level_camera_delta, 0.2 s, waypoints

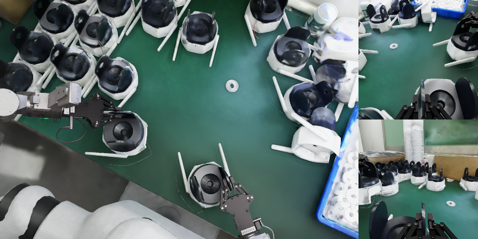R 128 813 10, -33 0 94, 94 1 33, 11. L -162 778 184, 87 50 2, 2 1 -100, 11. Camera 965, 0 98 21, 100 0 0

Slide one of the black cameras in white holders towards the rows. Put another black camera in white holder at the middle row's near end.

R497501507501492499489 L465499497499489500489
